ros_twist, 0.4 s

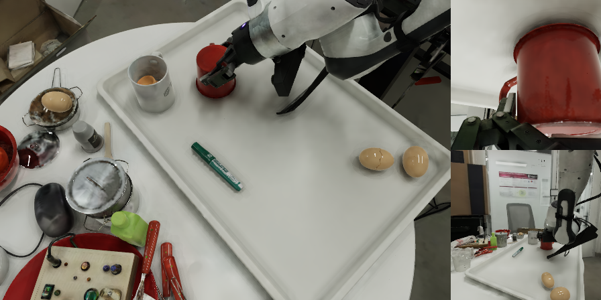R 547 -231 58, 31 -59 -75, 89 45 1, 87. Camera 841 148 596, -30 -34 -89, -74 67 0

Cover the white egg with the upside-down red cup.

twist: {linear: {x: -0.028, y: 0.055, z: 0.024}, angular: {x: 0.00, y: 0.00, z: 0.00}}
gripper: {position: 0.087}
